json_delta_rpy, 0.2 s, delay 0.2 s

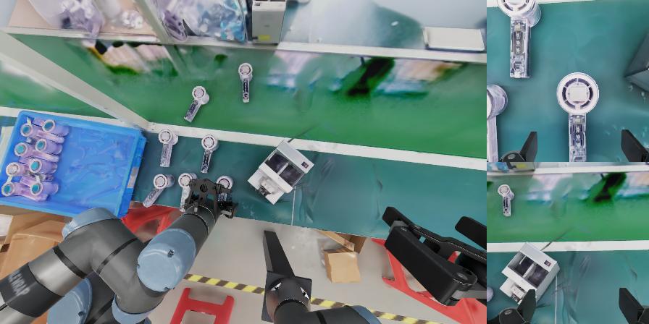R 379 -352 418, 47 1 -88, 1 -100 0, 88. L 327 -12 101, 24 -1 -97, -4 -100 0, 88. Camera 387 -126 654, 13 8 -99, 15 -99 -7

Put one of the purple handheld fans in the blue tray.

{"left": {"position": {"x": -0.1, "y": 0.5, "z": 0.6}}}
